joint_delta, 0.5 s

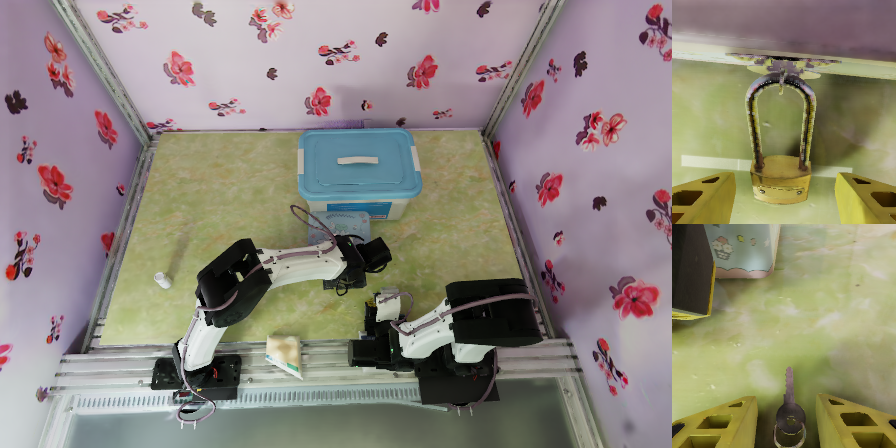R joints 88 90 17 -9 61 82, 155 -140 12, 87 4 -49, 4 -100 -1, 28. L joints -64 119 85 -49 -15 -66, 218 -47 23, 28 2 -96, 6 -100 -1, 49. Camera -149 1 935, 51 -4 -86, -5 -100 2

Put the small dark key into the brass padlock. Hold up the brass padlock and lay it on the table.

R499503497500491498472 L501502498502500501451
